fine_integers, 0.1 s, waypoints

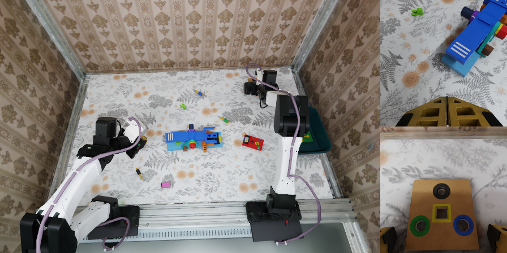R 614 -346 13, 77 2 -64, 2 -100 0, 83. L 261 180 150, 50 -56 -67, -75 -67 0, 0. Camera -138 -9 939, 49 1 -87, -3 -100 -2
61438,-34612,1252,-28322,-268,-13326,8332,26065,17952,14973,23731,-10622,10578,0

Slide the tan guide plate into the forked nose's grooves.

61633,-34565,1216,-28397,-283,-13254,8389,26004,17863,15024,23717,-10639,10564,0
